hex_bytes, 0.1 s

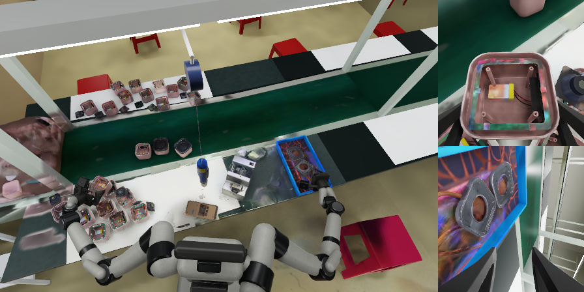R 517 1152 538, -6 42 91, -4 -91 42, 35. L -607 1176 448, 30 62 73, 92 2 -39, 83. Camera 1304, 1 86 51, 100 -2 0

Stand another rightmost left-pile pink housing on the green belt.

80080080080080080099A83B7F87CC800800800300
